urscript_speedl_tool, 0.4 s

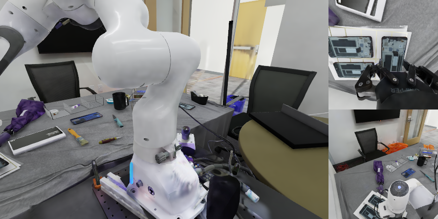R -612 405 420, 1 100 0, 89 0 -46, 76. Camera 433, 0 38 92, 100 0 0

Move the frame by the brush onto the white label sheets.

speedl(in_tool([0.001, 0.000, 0.018, 0.00, 0.00, 0.00]), a=5)
rq_move(93)
